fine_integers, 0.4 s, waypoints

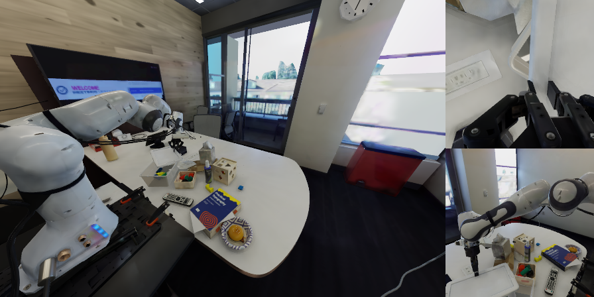R 658 346 148, -19 10 -98, -89 40 21, 23. Camera -1 -538 660, 78 45 -44, 50 -87 -1
65837,34637,14754,16466,-25359,-2831,2349

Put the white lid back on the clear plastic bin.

67742,34379,12835,16920,-25494,-2722,4
